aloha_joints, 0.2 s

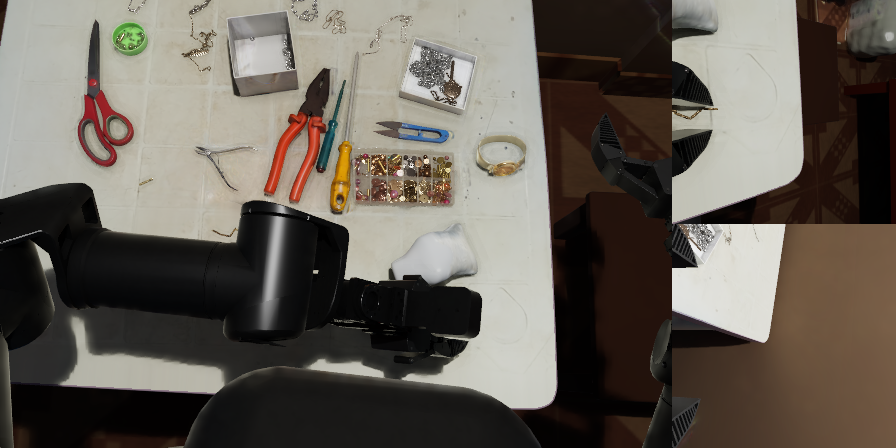R joints 16 -10 -24 -128 -8 34 35, 473 -333 161, 93 27 -26, 28 -96 2, 94. L joints -51 27 -88 -125 46 55 -1, 201 -146 25, -6 -66 -75, -100 9 1, 20. Camera 144 7 863, 22 1 -97, 5 -100 0
[-0.889, 0.476, -1.538, -2.175, 0.810, 0.967, -0.026, 0.21, 0.278, -0.178, -0.414, -2.238, -0.139, 0.595, 0.606, 1.00]

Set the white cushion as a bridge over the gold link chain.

[-0.907, 0.483, -1.512, -2.219, 0.853, 1.025, -0.013, 0.21, 0.278, -0.178, -0.414, -2.238, -0.139, 0.595, 0.606, 1.00]
